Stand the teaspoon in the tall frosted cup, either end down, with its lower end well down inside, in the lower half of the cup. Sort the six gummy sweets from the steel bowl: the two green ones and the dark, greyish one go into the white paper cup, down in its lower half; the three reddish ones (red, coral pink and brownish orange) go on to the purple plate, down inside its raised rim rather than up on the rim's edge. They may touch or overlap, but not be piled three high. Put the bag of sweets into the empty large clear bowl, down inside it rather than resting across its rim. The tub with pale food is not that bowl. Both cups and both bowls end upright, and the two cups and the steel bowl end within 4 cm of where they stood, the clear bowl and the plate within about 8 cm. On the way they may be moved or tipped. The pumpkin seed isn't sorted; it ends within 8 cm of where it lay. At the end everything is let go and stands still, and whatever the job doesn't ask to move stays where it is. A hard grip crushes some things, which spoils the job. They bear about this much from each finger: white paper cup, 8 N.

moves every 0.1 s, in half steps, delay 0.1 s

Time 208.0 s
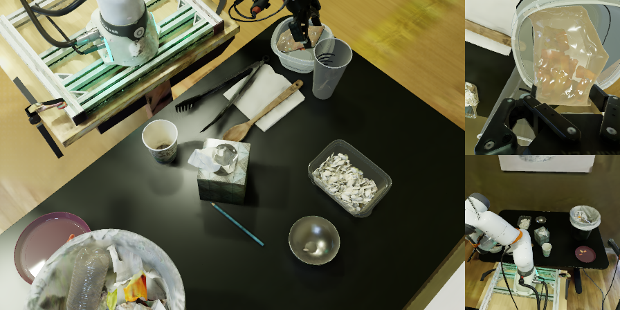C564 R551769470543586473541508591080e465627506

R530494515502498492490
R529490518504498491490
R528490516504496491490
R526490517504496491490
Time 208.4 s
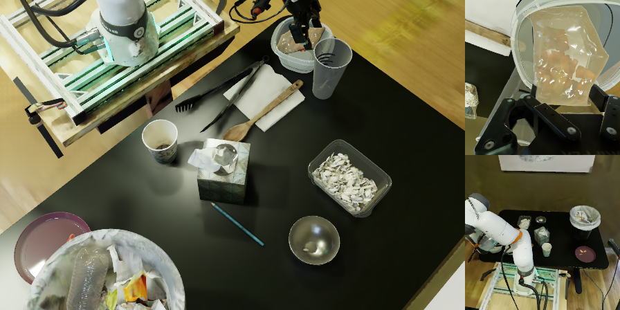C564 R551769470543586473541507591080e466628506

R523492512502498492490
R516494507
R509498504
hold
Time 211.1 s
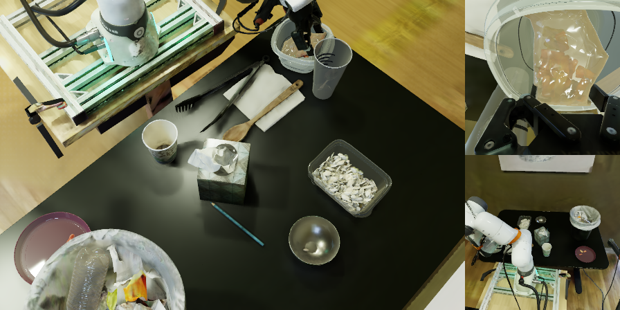C564 R554778472547585476539505592080e475636507

R505510497
R506504494
R500500500500500500490
hold
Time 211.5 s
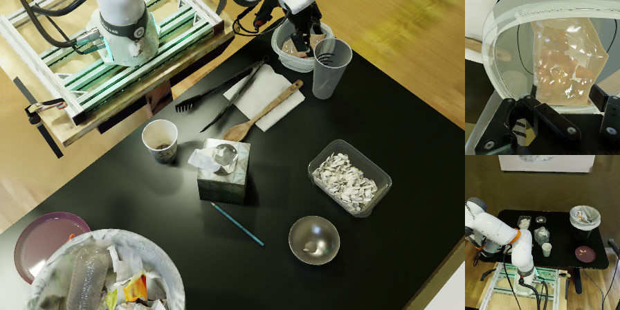C564 R554780473547585477539503592080e476637508

hold
hold
hold
hold
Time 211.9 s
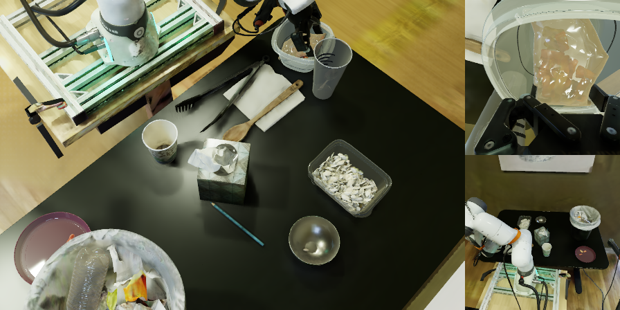C564 R554780473547585477539503592080e476637508

R501500497500500500514
R501498497500500500509
R501498497500500500509
hold
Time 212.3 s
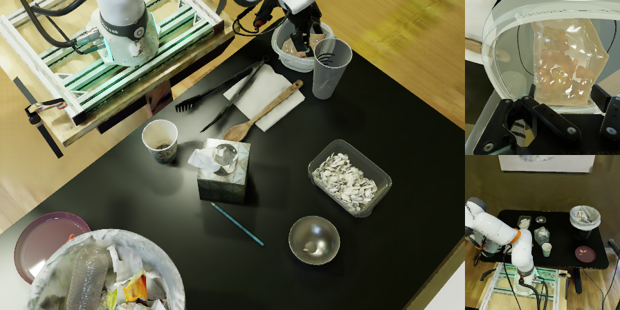C564 R554780473547585477539503592086e476637508

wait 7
R490482503
R482462508
R473444513
R461430520
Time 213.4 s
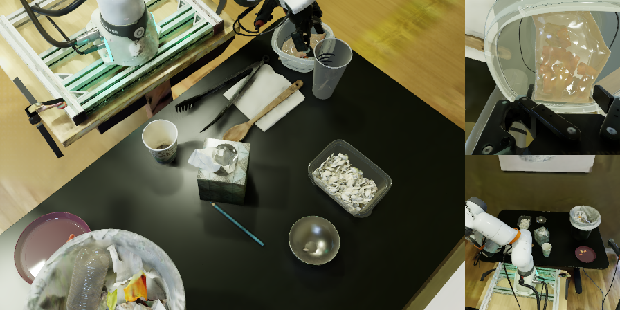C564 R555778472548585477539503592088e474636508

R452424521501502506500
R446424518504502511500
R441416514507502519500
R437410511512500525500
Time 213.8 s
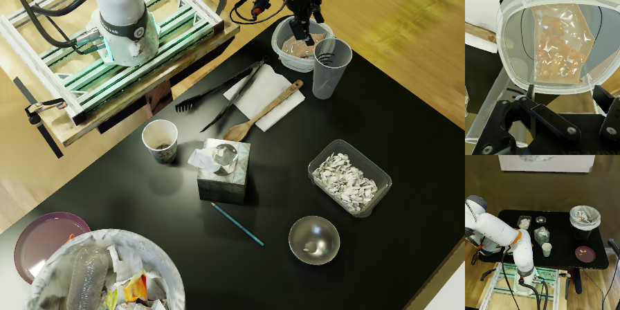C564 R553768474549584476539504592088e465629508

R430394511519500537500
R423384515525498548500
R418390522530498552500e354400368
R412398528534496554500e363424388
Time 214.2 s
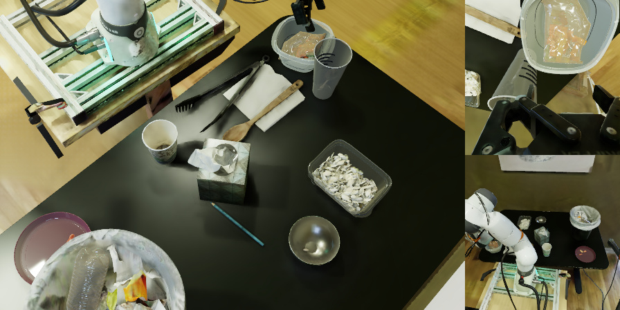C564 R550751472540588477540506592088e449616501

R419430531530496547500e398446412
R430456531525496539500e428464436
R446476534520496530500e454478453
R462494534517496520500
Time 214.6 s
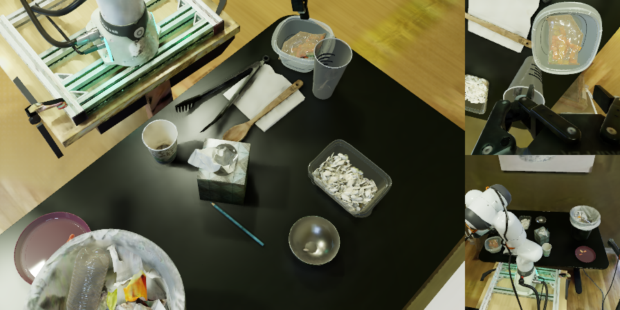C564 R544740472527595484540504592088e437609491

R470510529512496516500
R474516522510496513500
R477516520507496512500
R479516519509496511500
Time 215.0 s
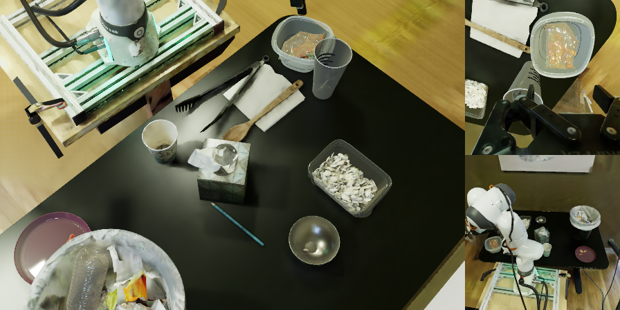C564 R542739473524596487539503592088e434608489

R482512517507498508500
R491506512506498506500
R497502506
hold
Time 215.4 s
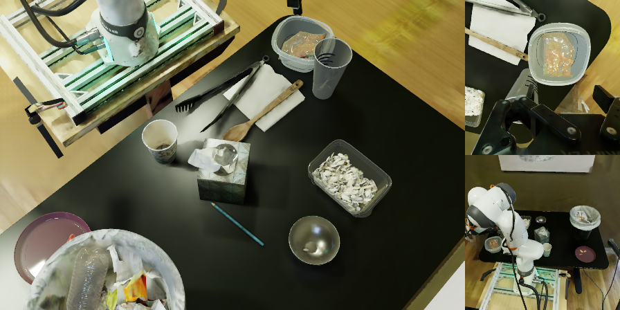C564 R540741475520597490538502593088e434608487

hold
hold
hold
hold
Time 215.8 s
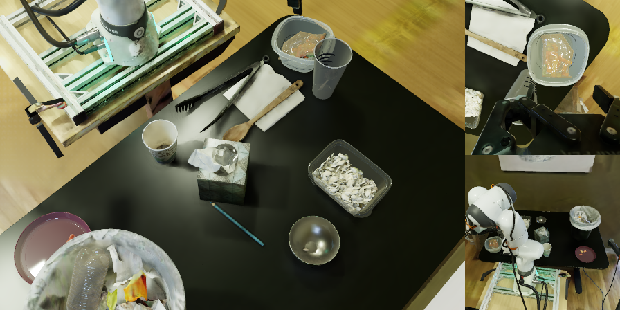C564 R540741476519598491537501593088e434607487

hold
hold
hold
hold
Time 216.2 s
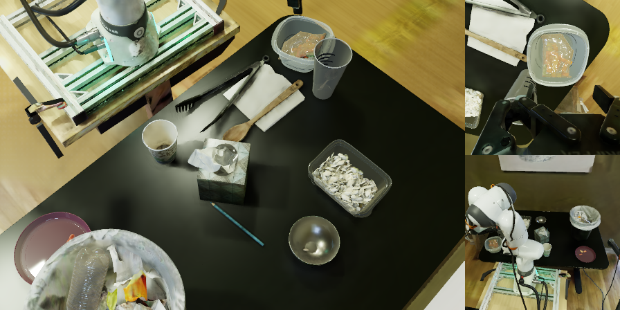C564 R540741476519598491537501593088e434607487

hold
hold
hold
hold
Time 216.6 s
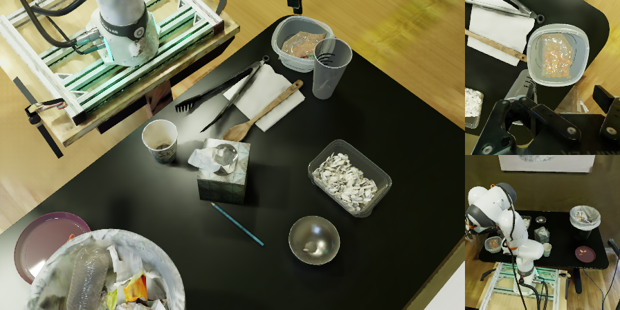C564 R540741476519598491537501593088e434607487

hold
hold
hold
hold
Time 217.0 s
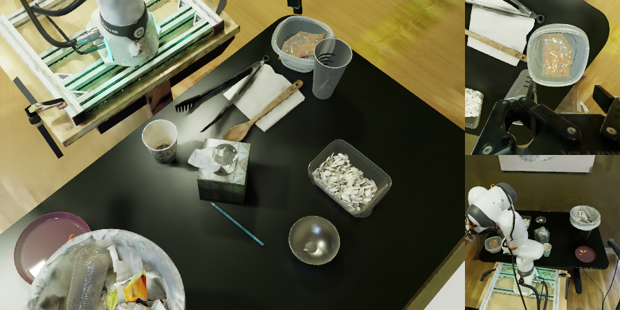C564 R540741476519598491537501593088e434607487

done
